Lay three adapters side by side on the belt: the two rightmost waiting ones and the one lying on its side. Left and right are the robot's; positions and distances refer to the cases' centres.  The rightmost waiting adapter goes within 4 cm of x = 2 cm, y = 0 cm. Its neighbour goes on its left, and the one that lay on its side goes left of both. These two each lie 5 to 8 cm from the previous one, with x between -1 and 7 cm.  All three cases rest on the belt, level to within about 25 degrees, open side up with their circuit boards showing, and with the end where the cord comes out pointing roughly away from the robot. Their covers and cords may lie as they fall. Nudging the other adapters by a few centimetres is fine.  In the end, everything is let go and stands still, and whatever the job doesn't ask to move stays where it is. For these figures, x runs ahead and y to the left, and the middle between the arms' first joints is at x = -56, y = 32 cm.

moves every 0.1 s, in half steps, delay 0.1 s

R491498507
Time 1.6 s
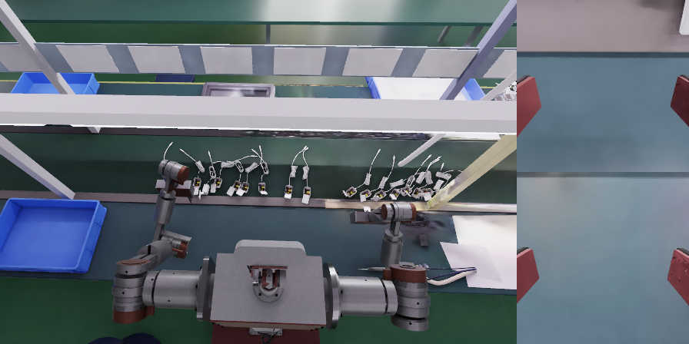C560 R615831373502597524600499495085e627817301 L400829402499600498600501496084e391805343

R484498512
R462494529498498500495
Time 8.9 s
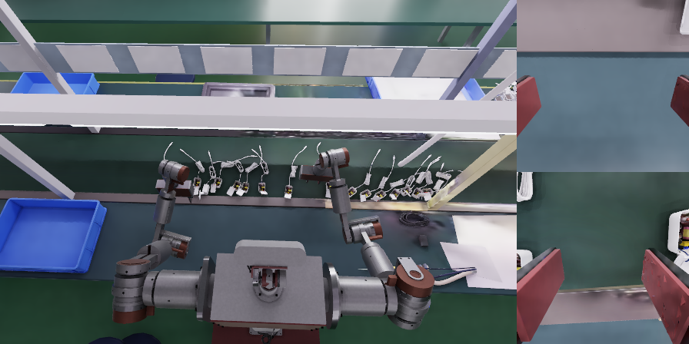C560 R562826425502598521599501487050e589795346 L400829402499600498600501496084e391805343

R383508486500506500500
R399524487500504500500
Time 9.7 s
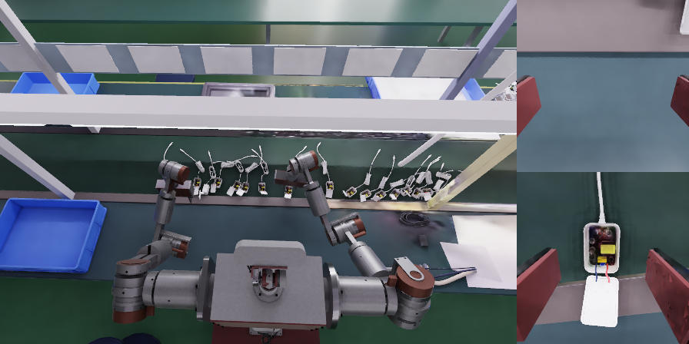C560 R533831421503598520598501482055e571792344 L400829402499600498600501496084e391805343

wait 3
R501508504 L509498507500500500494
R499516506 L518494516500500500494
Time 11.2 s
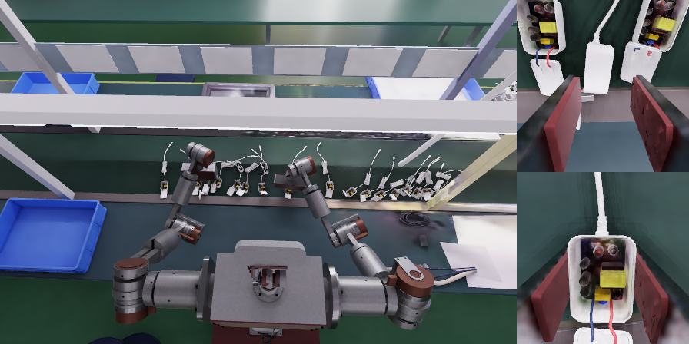C560 R533845423503598521598501482034e574795343 L427829424501600500600499495031e405794357

R500500500500500500490e509500505
R502500500500500500490
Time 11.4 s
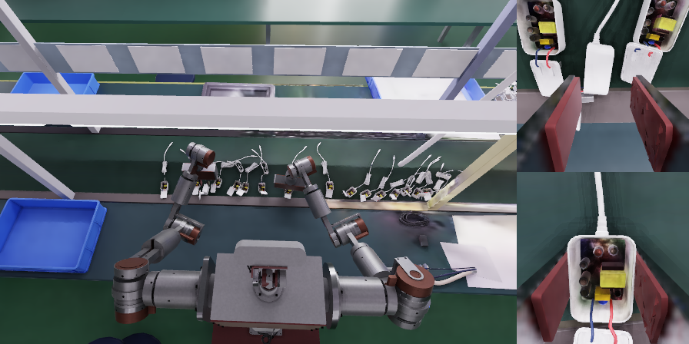C560 R533845423503598521598501482034e575795343 L427829424500600500600500495030e405794358

hold
hold
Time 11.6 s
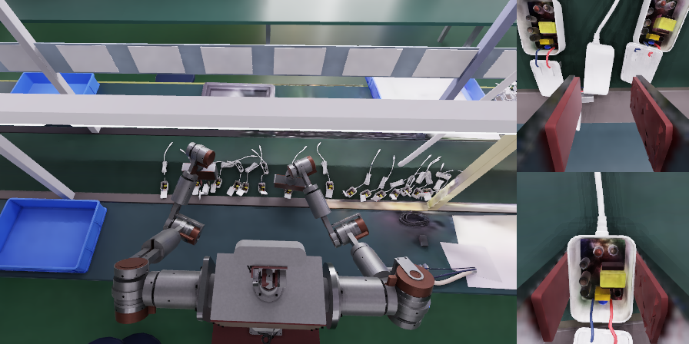C560 R533845423503598521598501482034e575795343 L427829424500600500600500495030e405794358

R500488500 L497510496500506500500
R500474500 L493518493498512500500
R512448502500498500490 L488538489498516500500
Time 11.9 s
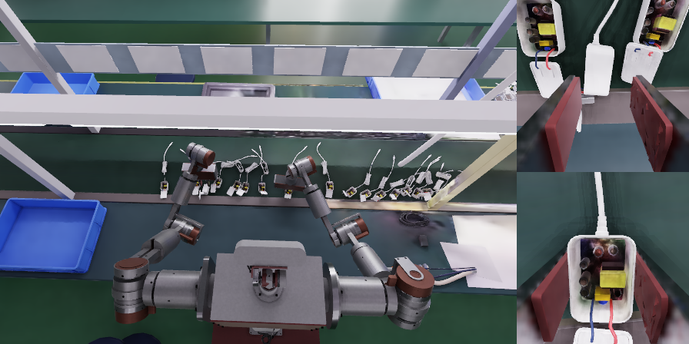C560 R533844423503598520598501482034e575794344 L426830424501600500600499492030e404794357

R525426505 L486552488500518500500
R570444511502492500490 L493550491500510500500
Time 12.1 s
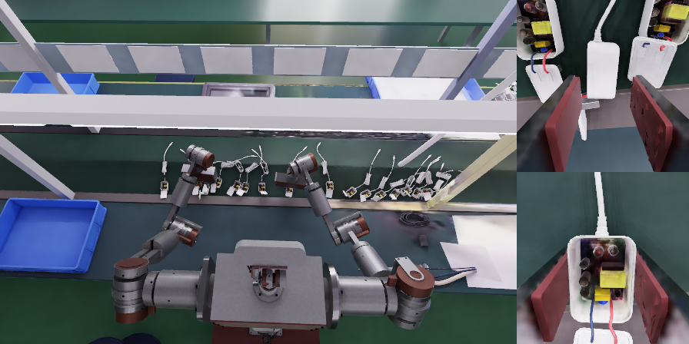C560 R534840423503598520598501483034e576794345 L426833424501600500599499487030e403795356

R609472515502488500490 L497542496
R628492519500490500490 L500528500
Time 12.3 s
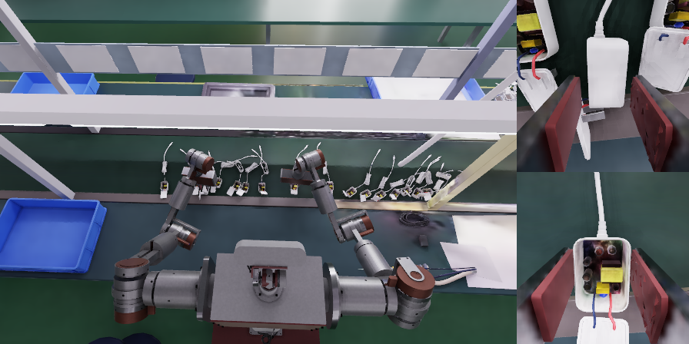C560 R543832425502598522599501487031e582793347 L425839423501600500599499483030e401798353

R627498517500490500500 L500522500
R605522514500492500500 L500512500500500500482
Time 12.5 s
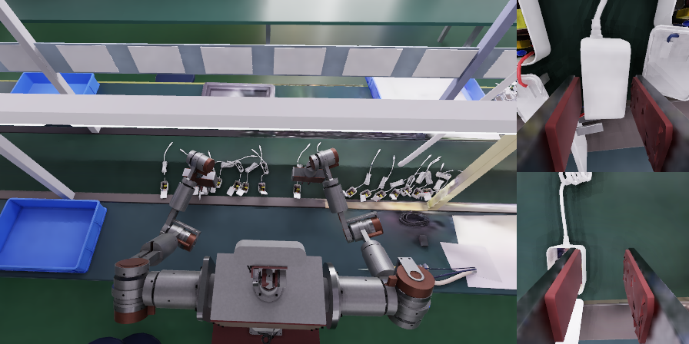C560 R557832427501598522600501491026e591795347 L425842422501600500599499483030e400799352

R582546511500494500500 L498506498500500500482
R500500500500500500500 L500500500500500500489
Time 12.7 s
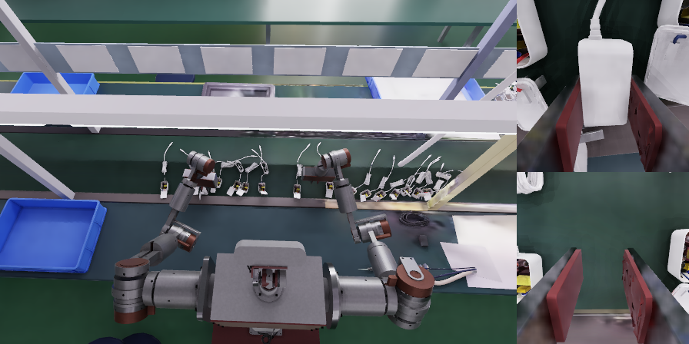C560 R565833428501598522600501493025e597796347 L425843422501600500599499483024e400799352

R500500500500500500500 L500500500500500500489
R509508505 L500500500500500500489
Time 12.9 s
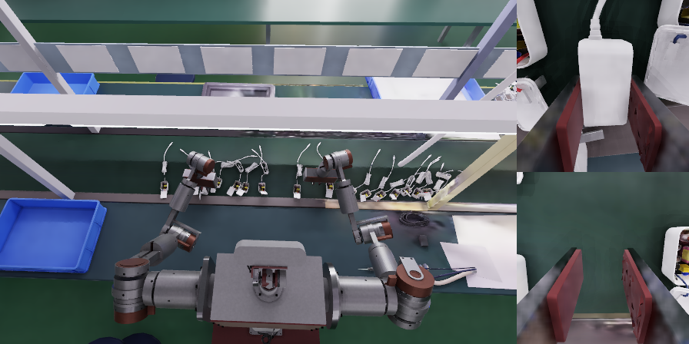C560 R567835428501598522600501494025e599797346 L425843422501600500599499483024e400799352

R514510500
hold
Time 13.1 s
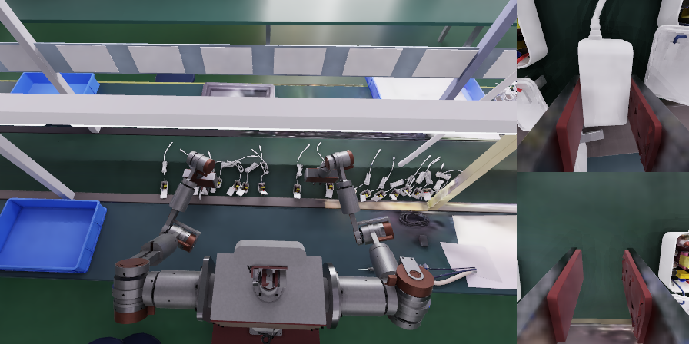C560 R569837428501598521600501495025e600797346 L425843422501600500599499483024e400799352

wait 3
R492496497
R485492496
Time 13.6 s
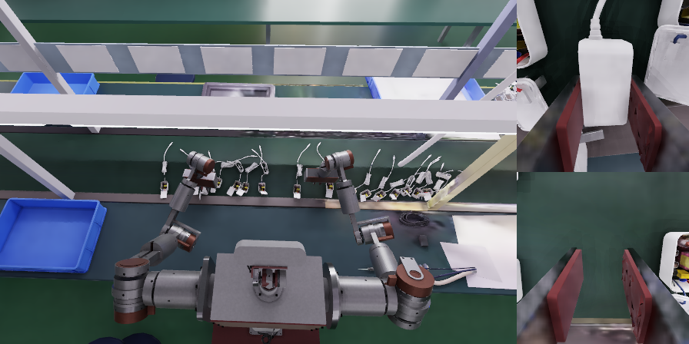C560 R569837428500598521600501495025e600797346 L425843422501600500599499483024e400799352

R465482493500502500512
R448472489500504500512
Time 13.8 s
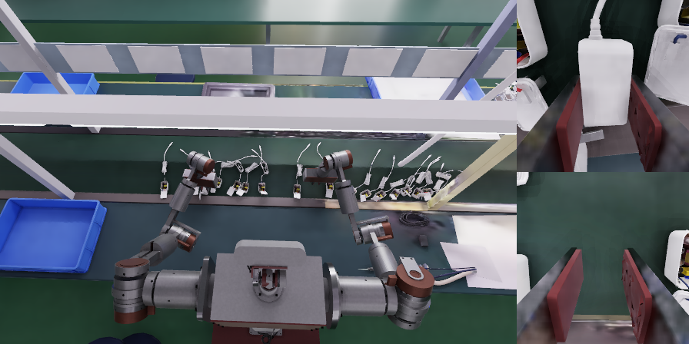C560 R566835428500598521600501495028e598797346 L425843422501600500599499483024e400799352

R427466484500504500521
R416464479500506500516
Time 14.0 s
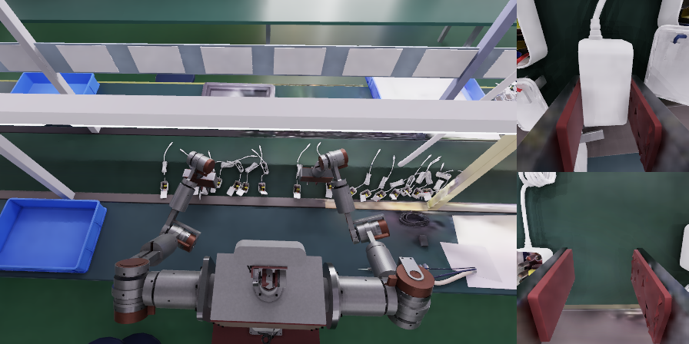C560 R560832426501598521600501493042e594795347 L425843422501600500599499483024e400799352

R423480480500504500509
R433500485
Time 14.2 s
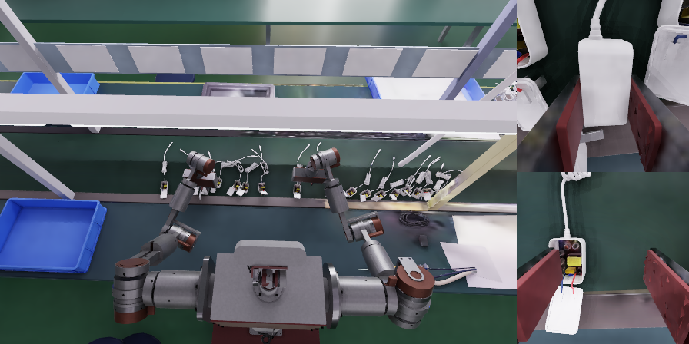C560 R552829424501598521600501490053e589794348 L425843422501600500599499483024e400799352

R456510490
R475512493
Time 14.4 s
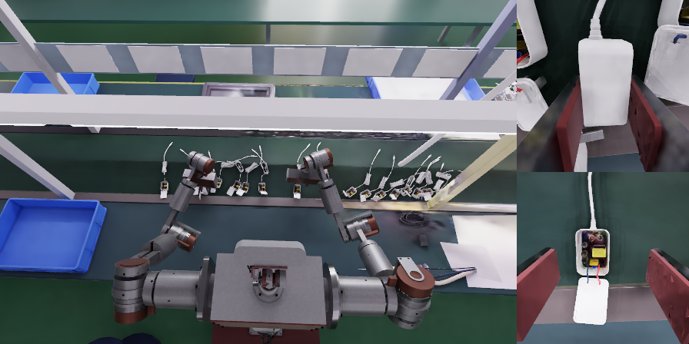C560 R545829423501598521600501490056e585794347 L425843422501600500599499483024e400799352

R492508497
hold
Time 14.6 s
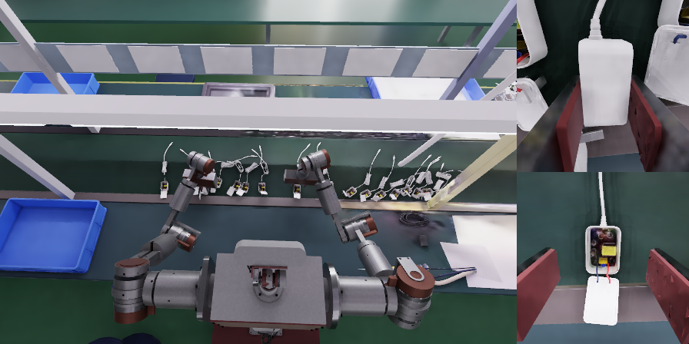C560 R544830422501598521600501490056e583794347 L425843422501600500599499483024e400799352

hold
hold
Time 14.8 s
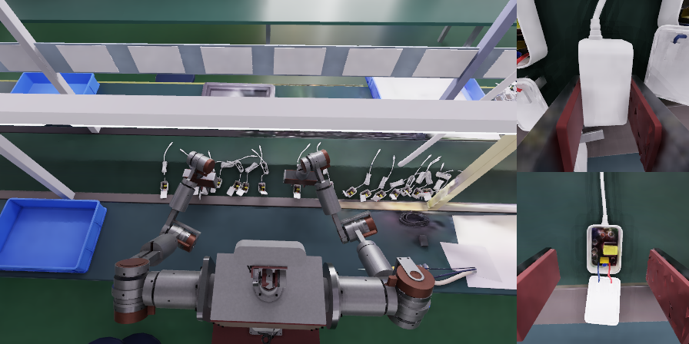C560 R544830422501598521600501490056e583794347 L425843422501600500599499483024e400799352

R500508502
R501516504
R501536508
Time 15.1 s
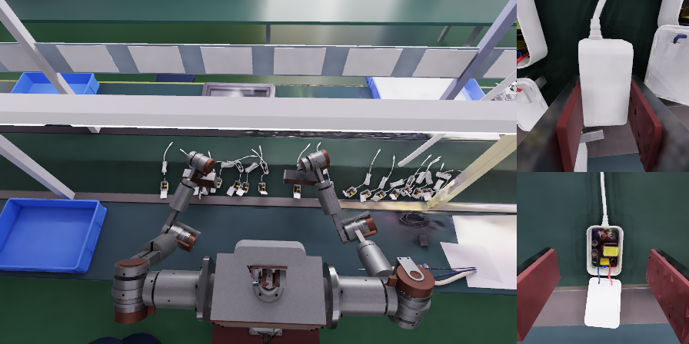C560 R543831423501598521600501490056e583794346 L425843422501600500599499483024e400799352

R501552510500502500500
R501554506
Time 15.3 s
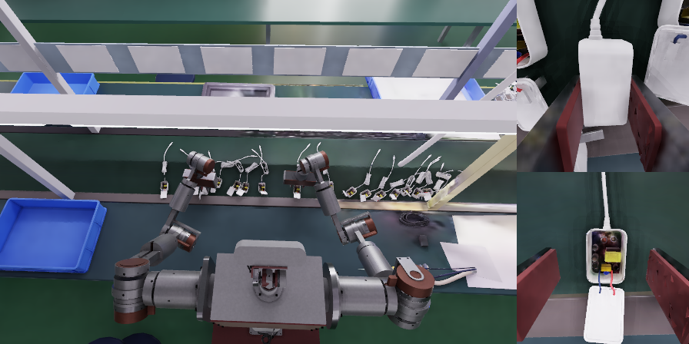C560 R543836424501598522600501490056e583795346 L425843422501600500599499483024e400799352

R502548502
R502536500
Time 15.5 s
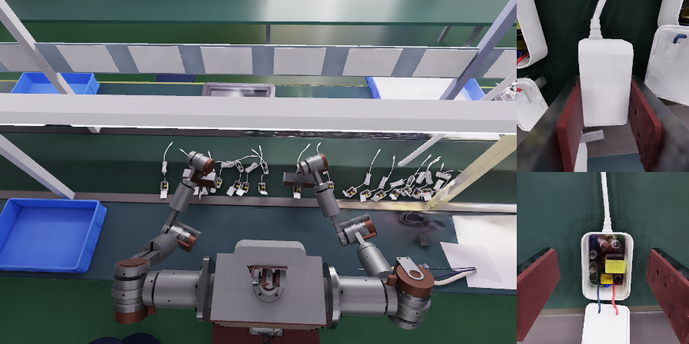C560 R543841424501598522599501490056e583796344 L425843422501600500599499483024e400799352

R500524500
R500512500500500500467
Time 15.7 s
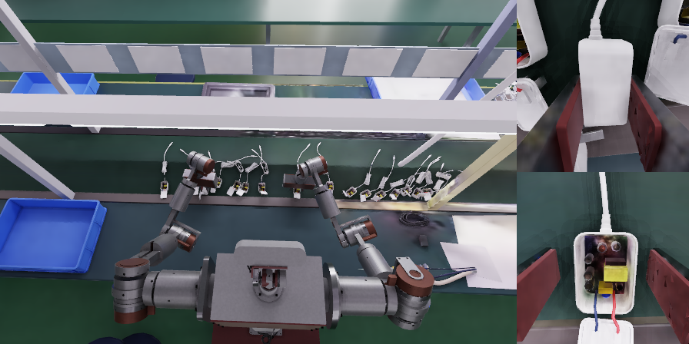C560 R543844424501598521599501490056e584797343 L425843422501600500599499483024e400799352

R500506500500500500467
R500502500500500500485
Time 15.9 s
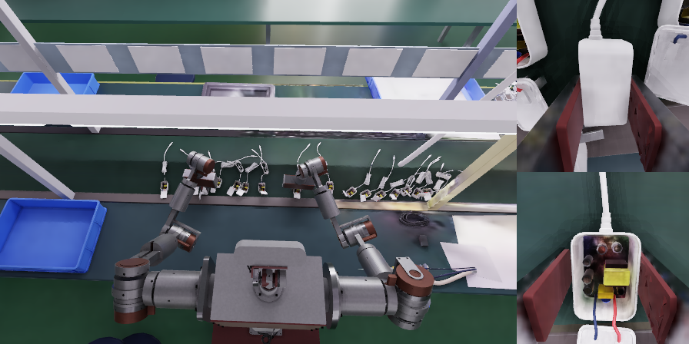C560 R543845424501598521599501490037e584798343 L425843422501600500599499483024e400799352

R500500500500500500490
R500500500500500500490
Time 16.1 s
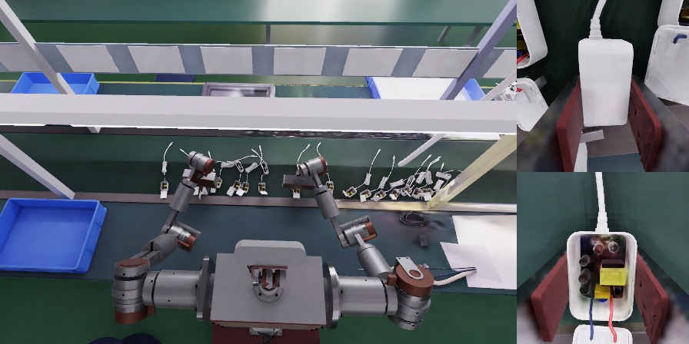C560 R543845424501598521599501490034e584798343 L425843422501600500599499483024e400799352

R500500500500500500490
R500488500
R500474500
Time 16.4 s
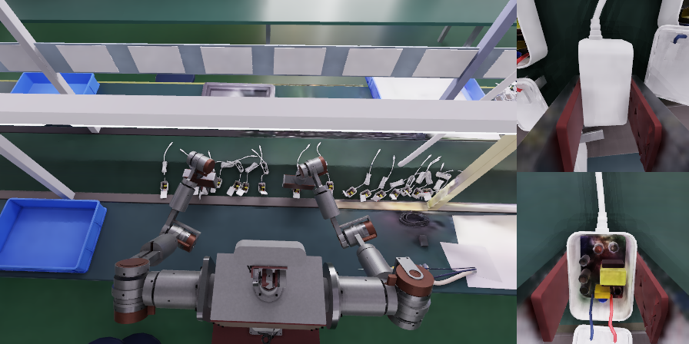C560 R543845424501598521599501489034e584798343 L425843422501600500599499483024e400799352

R516448500
R533426504500498500490
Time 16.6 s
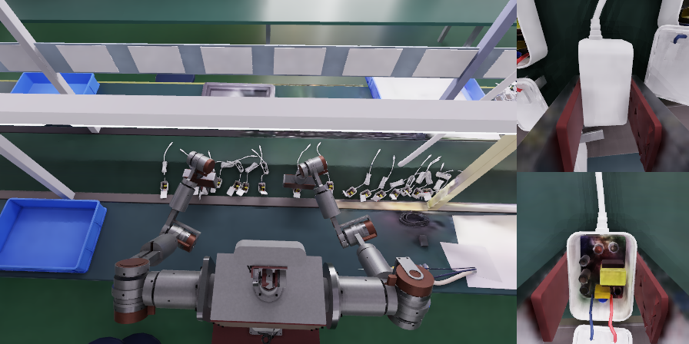C560 R544842424502598521599501490034e584797344 L425843422501600500599499483024e400799352

R579448513500494500490
R614476519500492500490
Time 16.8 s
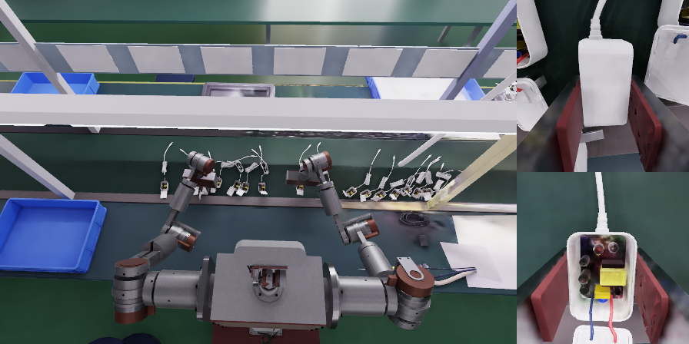C560 R549835425501598522600501491034e587796346 L425843422501600500599499483024e400799352

R613512517500496500490
R593536514500496500490
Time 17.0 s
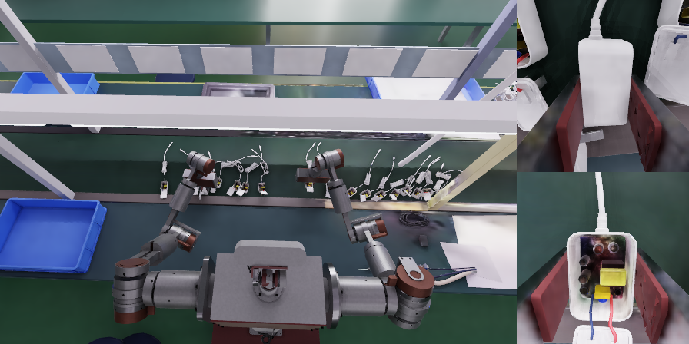C560 R561833427500598522600501494034e595796347 L425843422501600500599499483024e400799352

R551550505
R516552500
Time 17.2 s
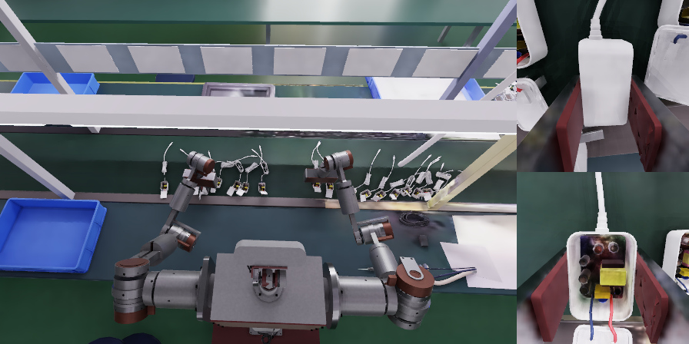C560 R569838428500598521600501496034e600798345 L425843422501600500599499483024e400799352

R500540498
R500528498
